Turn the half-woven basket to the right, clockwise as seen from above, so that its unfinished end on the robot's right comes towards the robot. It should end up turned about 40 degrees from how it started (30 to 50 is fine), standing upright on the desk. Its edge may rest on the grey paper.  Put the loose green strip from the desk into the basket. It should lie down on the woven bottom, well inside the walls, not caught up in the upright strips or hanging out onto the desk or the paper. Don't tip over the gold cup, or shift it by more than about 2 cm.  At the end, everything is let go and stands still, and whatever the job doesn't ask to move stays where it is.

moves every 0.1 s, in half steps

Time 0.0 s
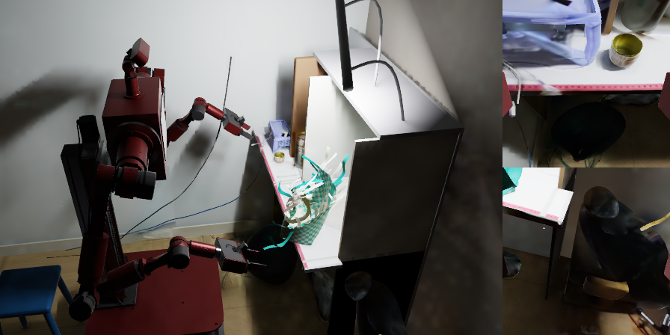C535 R510802534591539513525473407092e374796492 L500797745579561511515498401092e388810736

L507504491500502502500e506500499
R497498506 L521516470501508506500e520500496
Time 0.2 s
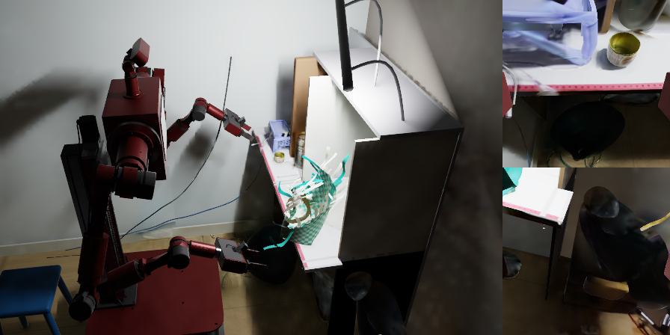C535 R510802534591539513525473407092e374796492 L501798743578562509513498401092e390810736

R497498506 L542528434501518510500e541498492
R500498504 L558538397501528512500e562496486
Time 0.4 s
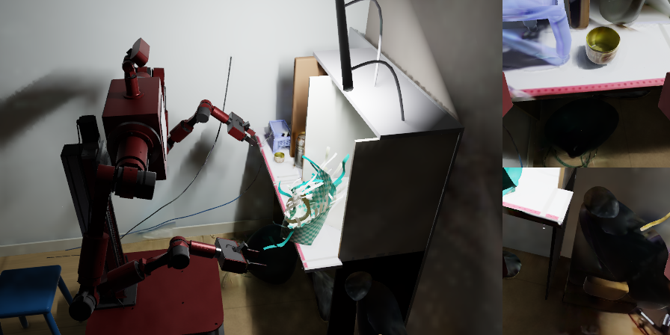C535 R510802534591539513525473407092e374796492 L507802734576565502505498400092e396809735

L571542364502536516500e582490480
L571540344508540519500e601482477
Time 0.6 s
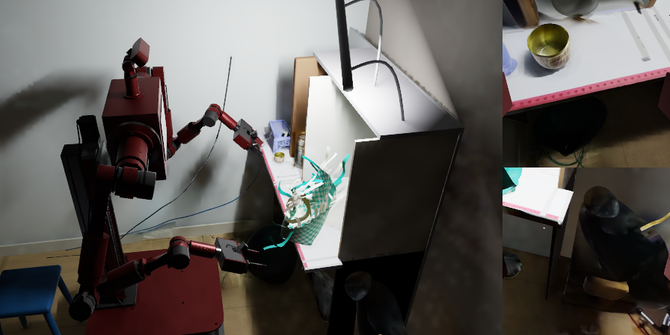C535 R510802534591539513525473407092e374796492 L515806717571570493490500401092e406808732

L568534330514546519500e613472475
L559532321518552520500e621462469
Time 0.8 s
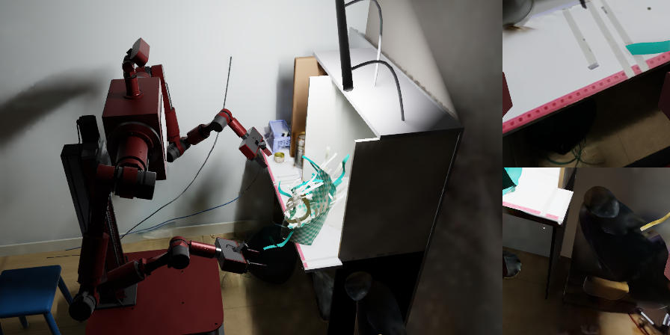C535 R510802534591539513525473407092e374796492 L522811698563576484471504404092e418804729

L546526328524552518500e624450465
L535522343532550519500e624438464
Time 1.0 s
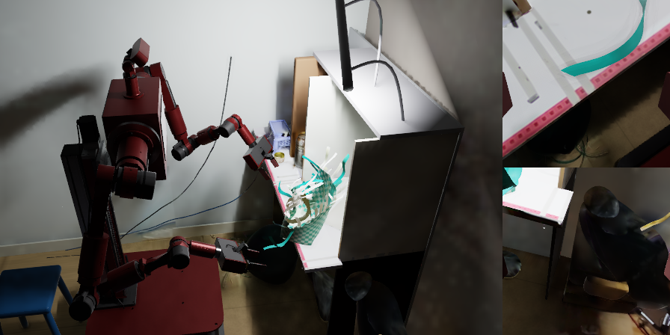C535 R510802534591539513525473407092e374796492 L526814679553582481453510412092e431799726

L527518366539548516500e622426463
L522512396543544514500e612420462
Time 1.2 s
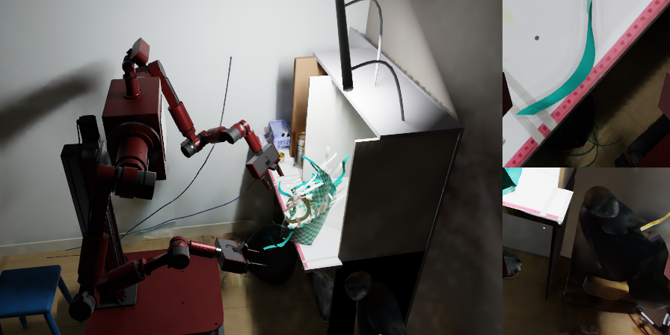C535 R510802534591539513525473407092e374796492 L528816666545588485437520425092e444790722

L519508429545538512500e600416461
L520502458545530508500e586416464
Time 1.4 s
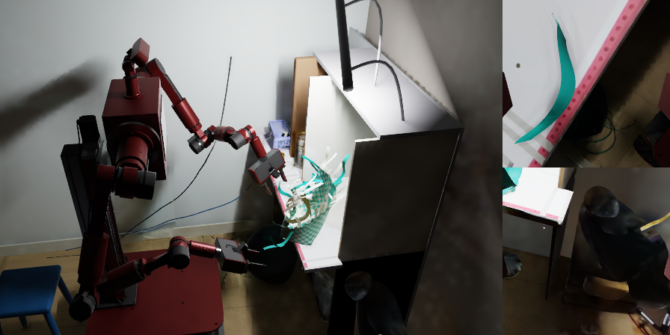C535 R510802534591539513525473407092e374796492 L530817659540592495427528438092e454781717

L521496486544522506500e569422468
L524490500540518504500e559426471
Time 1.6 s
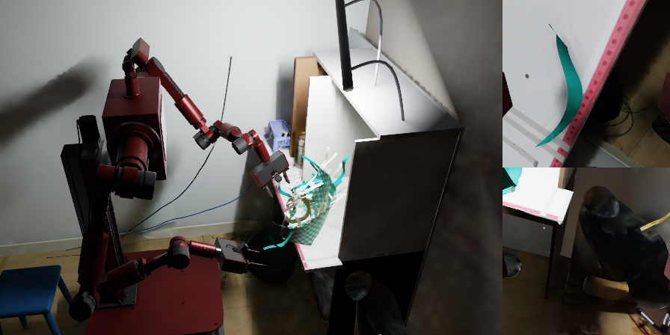C535 R510802534591539513525473407092e374796492 L532817658538592507422536449092e461773714

L523486510534512501500e544440478
L517488514526508500500e530456483
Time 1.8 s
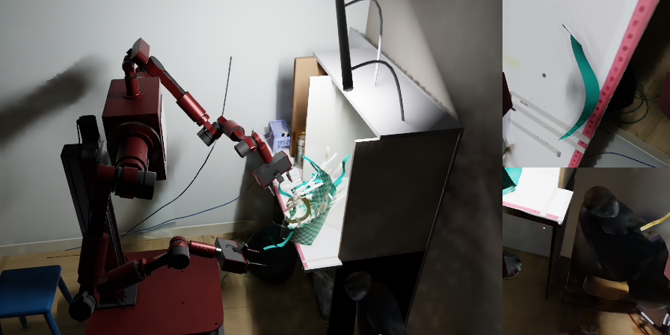C535 R510802534591539513525473407092e374796492 L535815659538591516420541457092e466767712

L509492509512504501500e515478491
L503498506e504494498
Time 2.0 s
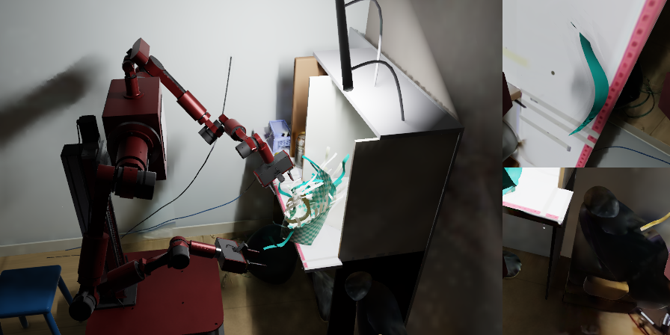C535 R510802534591539513525473407092e374796492 L536814660538591519419542459092e467765711

hold
hold
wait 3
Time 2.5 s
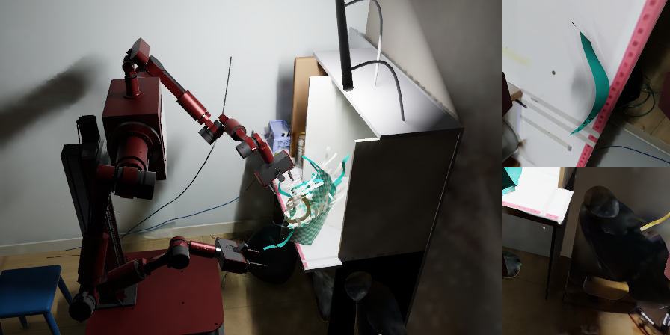C535 R510802534591539513525473407092e374796492 L536814660538591519419542459092e467764710

L506512499506498501460
L513520495512498503460
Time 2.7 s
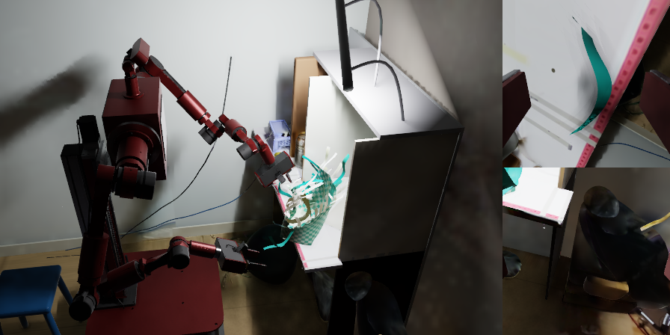C535 R510802534591539513525473407092e374796492 L536816661536590523419543460062e467764709

L509512495508498503462e486508456
L509512495508498503475e481514450
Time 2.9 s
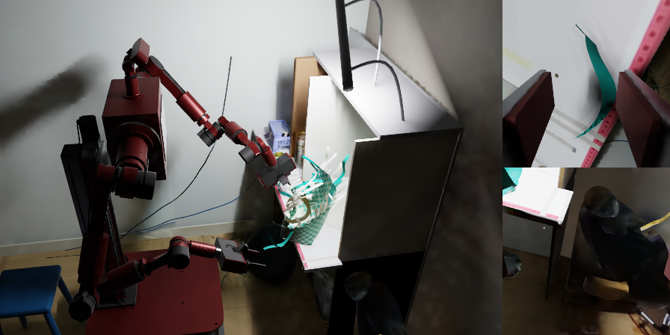C535 R510802534591539513525473407092e374796492 L538817660536590525419544461036e466764704

L509522493510496503492
L509516493508498503500
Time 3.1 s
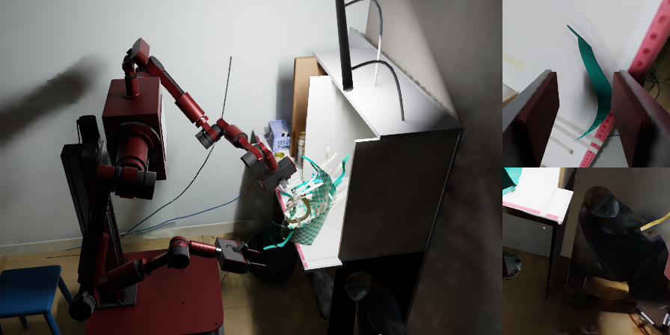C535 R510802534591539513525473407092e374796492 L538820660534589529419544461032e465764699

L511514495506498503500
L512518497e482508458
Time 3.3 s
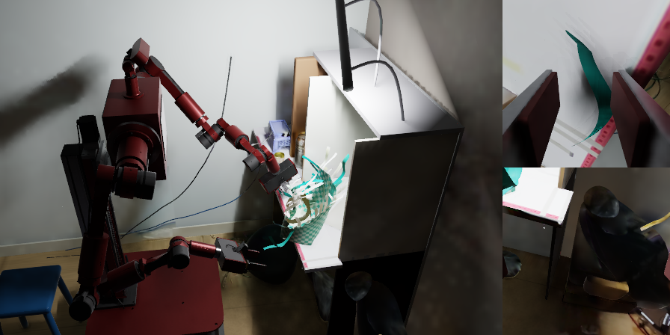C535 R510802534591539513525473407092e374796492 L540821660533589532419544462031e465763696

L506512499e475520464
L500516496
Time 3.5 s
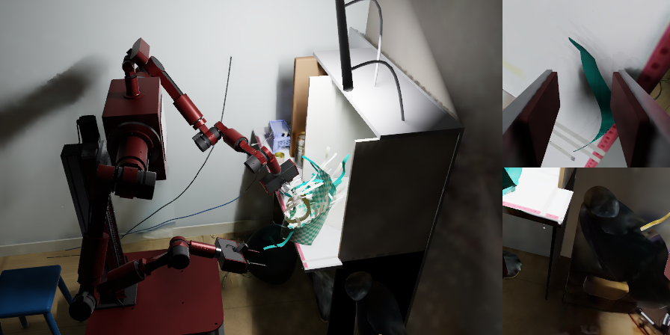C535 R510802534591539513525473407092e374796492 L541822659533589531419544462031e463765693

L506516501
L506512501
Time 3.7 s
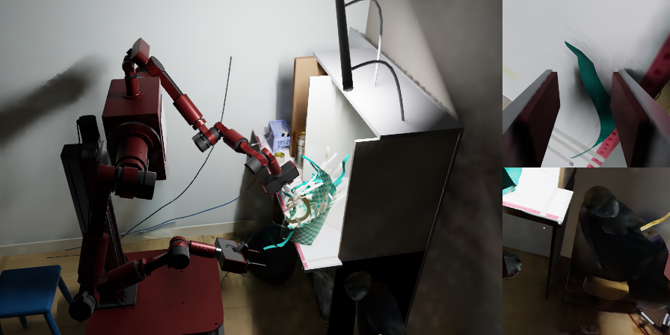C535 R510802534591539513525473407092e374796492 L541824659533589532419544462031e462765692

L506512501e484508476
L506512501e483510472
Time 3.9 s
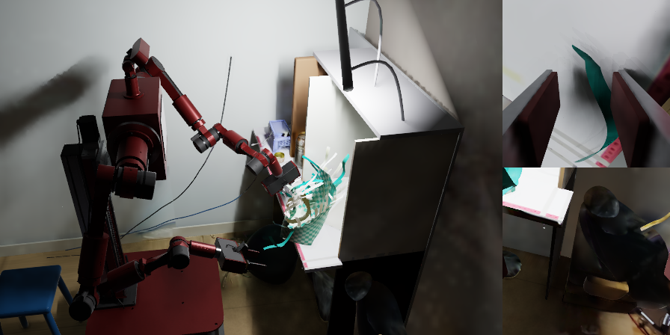C535 R510802534591539513525473407092e374796492 L542825660534589532419544462031e461766690

L502514496
L502508498
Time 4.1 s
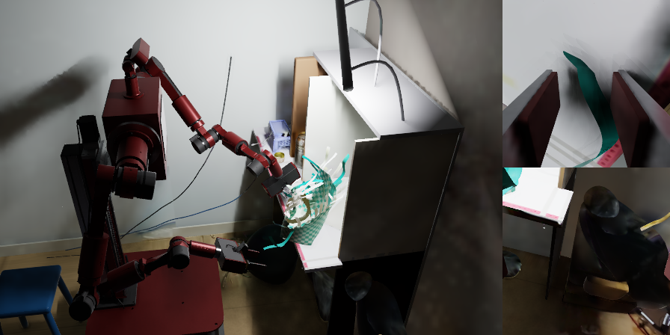C535 R510802534591539513525473407092e374796492 L542826659533589531419544462031e460766689

L500504500506502499490
L498504500508504497490
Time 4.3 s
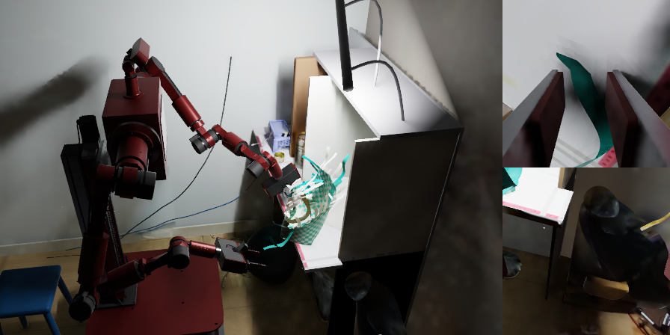C535 R510802534591539513525473407092e374796492 L542826659534588533419545464024e460766688

L494500497515510493491e479518484
L492500497519512492494e472524479
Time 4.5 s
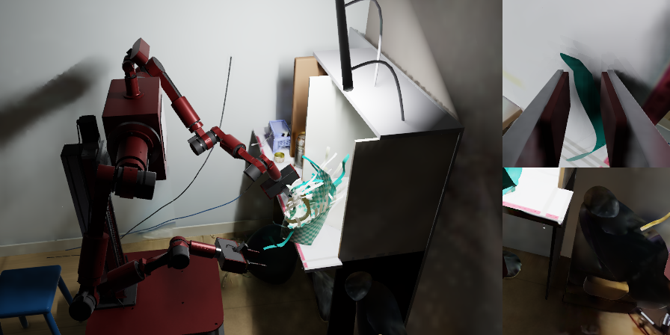C535 R510802534591539513525473407092e374796492 L542826659538585537419550470018e458768687

L490502495515508493500
L492500497513508495500
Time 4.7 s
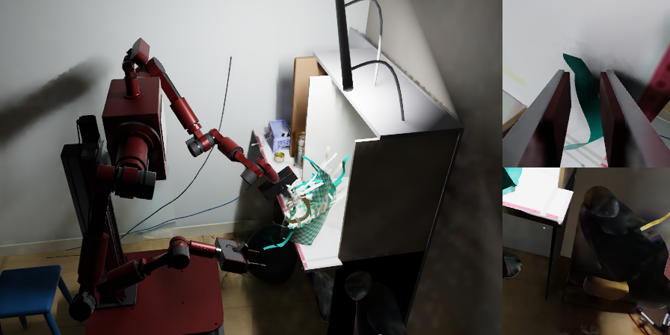C535 R510802534591539513525473407092e374796492 L542826659541582540419553475017e456769685

L492500499515510495500
L494500499515510493500e473522483
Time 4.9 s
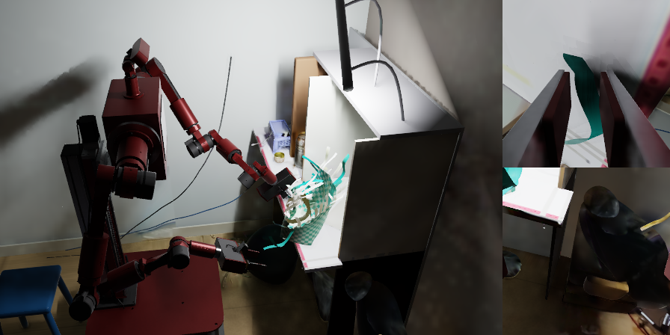C535 R510802534591539513525473407092e374796492 L541826658545578543420556481017e455771684

L496500500511506495500e470522479
L492502497508504497500
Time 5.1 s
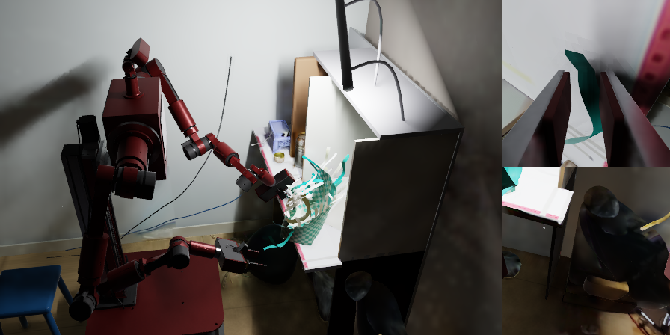C535 R510802534591539513525473407092e374796492 L540826658547576545420558485017e452773682

L494500497511506495500
L494500497511508495500
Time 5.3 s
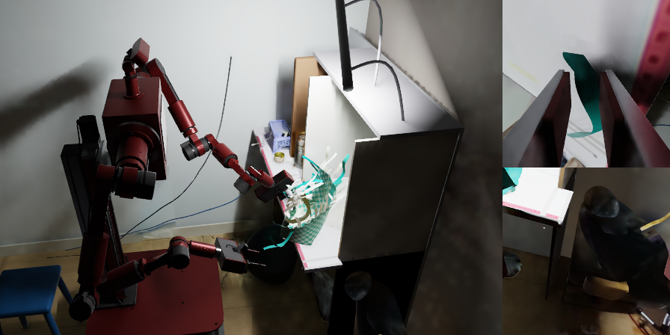C535 R510802534591539513525473407092e374796492 L540825658550573546421560489017e451774682

L494500499511508495500e475518486
L496502500508506497500e474516481
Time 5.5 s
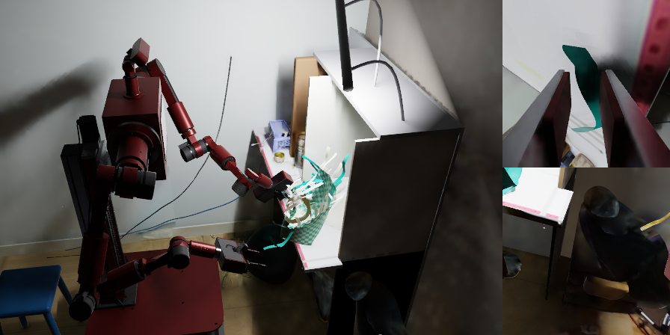C535 R510802534591539513525473407092e374796492 L539825658552570548422562494017e449775681

L494504497508504497500
L494500497511506495500
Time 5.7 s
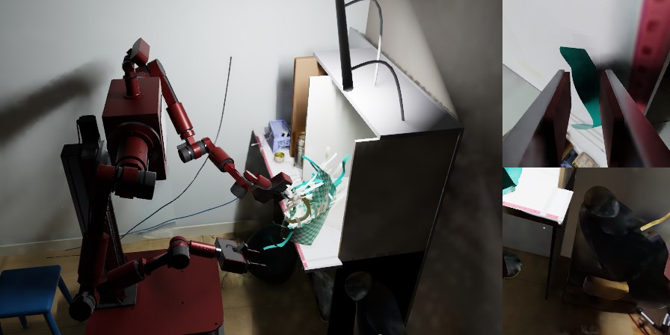C535 R510802534591539513525473407092e374796492 L539825658554568549423563497017e447776680

L494500499511506495500
L496502500506504499500e479510486
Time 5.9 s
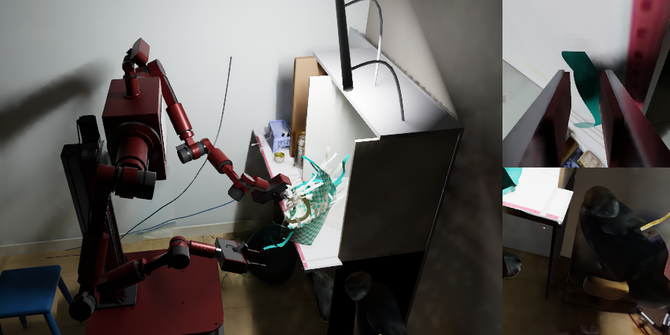C535 R510802534591539513525473407092e374796492 L539825658556566550424565501017e446777679

L498504500502500500491e480508482
L498506500498500500491
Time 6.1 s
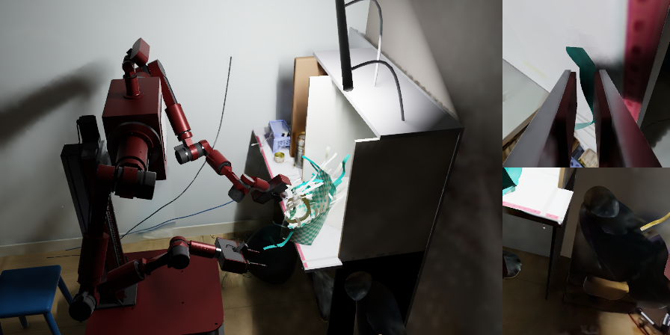C535 R510802534591539513525473407092e374796492 L538825658556565551424564502009e444778678

hold
L500502500500500500493
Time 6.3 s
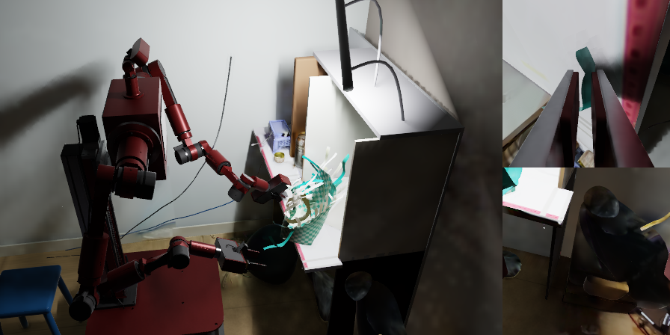C535 R510802534591539513525473407092e374796492 L538825657556566550424565501007e444778678

L500502500502500500493e495498491
hold
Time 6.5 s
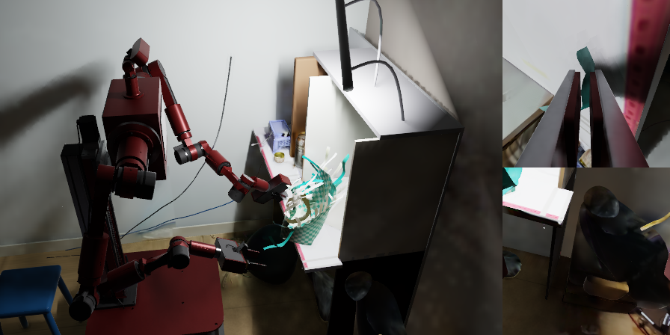C535 R510802534591539513525473407092e374796492 L539825658557565551424565502005e444778678

hold
hold
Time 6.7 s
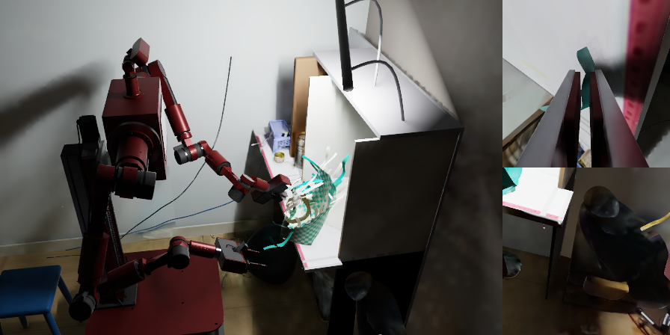C535 R510802534591539513525473407092e374796492 L539825658557565551424565502005e443778678

hold
hold
hold
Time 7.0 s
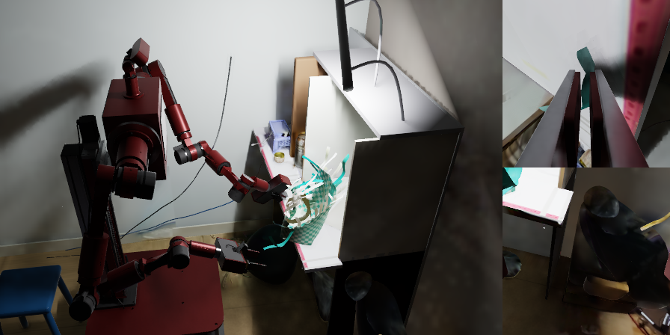C535 R510802534591539513525473407092e374796492 L539825658557565551424565502005e443778677

hold
L493490505
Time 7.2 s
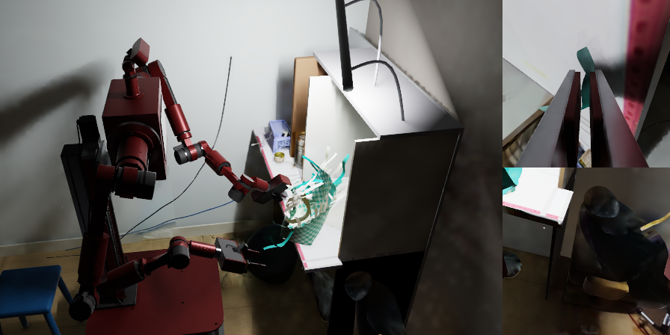C535 R510802534591539513525473407092e374796492 L538825658557565551424565502005e443779678

L487482509
L489486507
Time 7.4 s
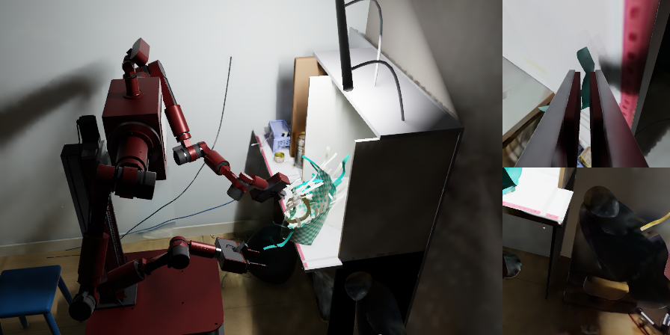C535 R510802534591539513525473407092e374796492 L537824658556566550423564502005e442780678

L491486509
L487480511
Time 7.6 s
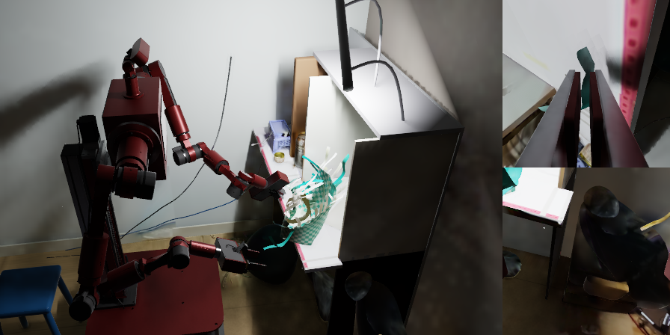C535 R510802534591539513525473407092e374796492 L536822659556566550423564502005e441781679

L487480511e478516496
L487480511e477514492
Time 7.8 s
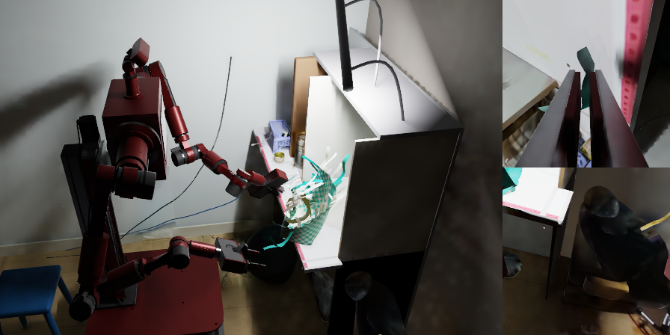C535 R510802534591539513525473407092e374796492 L535820661557565550424564503005e439783679

L487486509
L487484509
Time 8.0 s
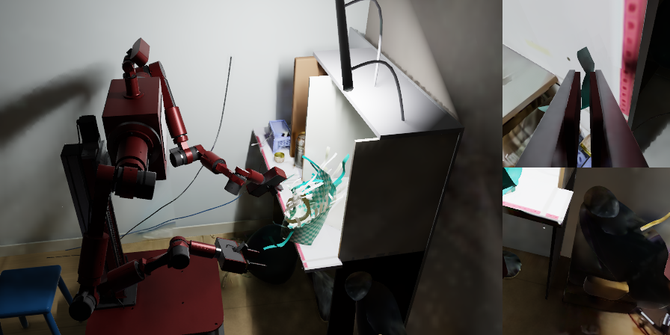C535 R510802534591539513525473407092e374796492 L533818661556566550423564502005e438784679

L487480511
L487478511
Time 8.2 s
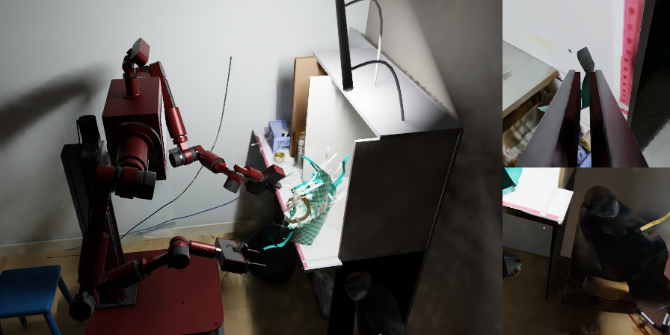C535 R510802534591539513525473407092e374796492 L532816662556566550423564502005e437785680

L487478511
L489486509e483508492
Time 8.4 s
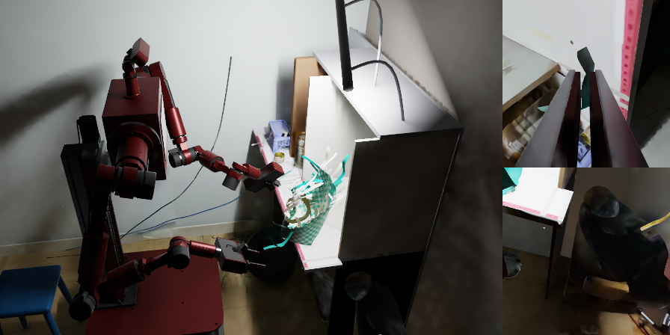C535 R510802534591539513525473407092e374796492 L530814664556565550424564502005e436786680

L489486507e481506488
L485482509
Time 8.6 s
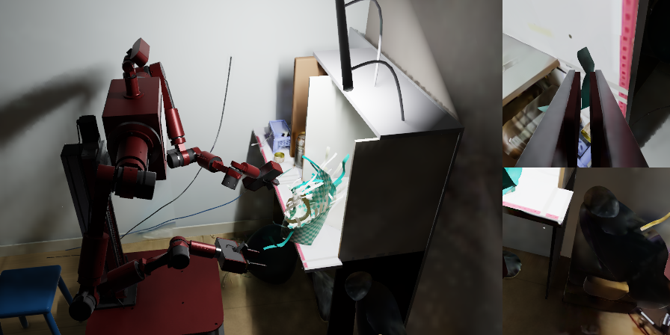C535 R510802534591539513525473407092e374796492 L529812664556565550423564502005e434787679

L493488505
hold
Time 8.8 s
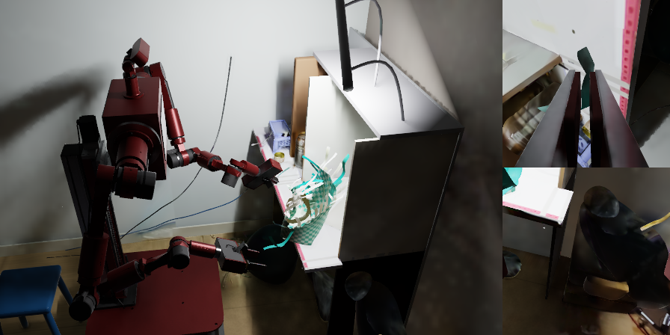C535 R510802534591539513525473407092e374796492 L529811664557565550424565502005e434787679

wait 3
L500500502498498500496e500500500
L502500502494496497496e504500502
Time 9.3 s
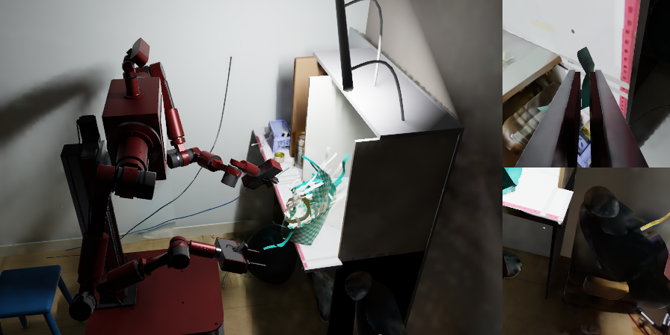C535 R510802534591539513525473407092e374796492 L529811665556566550424565501005e434787679

L506498503488492495496e507498507
L510498505482488494496e511498509
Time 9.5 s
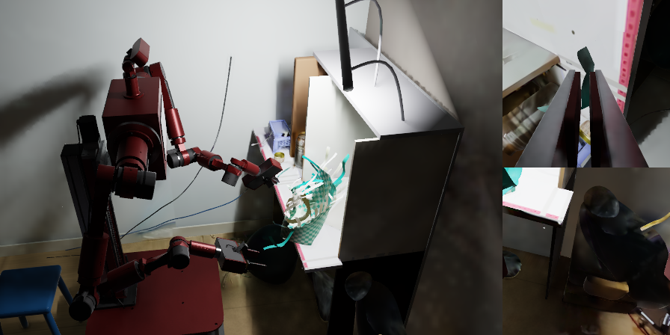C535 R510802534591539513525473407092e374796492 L529811665556567548425566495005e434787680

L512498505479484492496e515496511
L514496505475482490496e517496516
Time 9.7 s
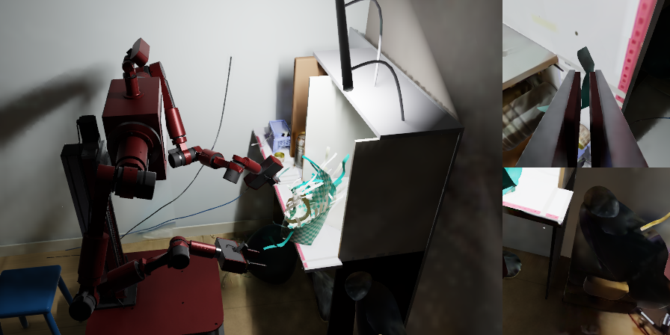C535 R510802534591539513525473407092e374796492 L530811665555569546428568484005e436786681

L516494505471480489496e518496520
L519492508467476489496e524494522
